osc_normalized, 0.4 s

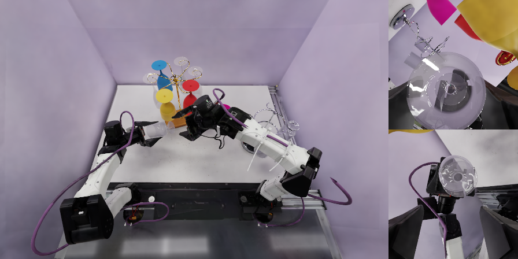R 245 74 301, 45 60 -66, -59 -36 -73, 74. L 274 184 214, 59 -74 -32, 69 24 69, 68. Camera -110 11 858, 51 0 -86, 0 -100 0

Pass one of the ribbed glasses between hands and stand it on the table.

[-0.048, -0.650, 0.084, -0.395, -0.270, 0.306, -0.63, 0.165, 0.265, -0.114, 0.519, -0.311, -0.006, -0.26]
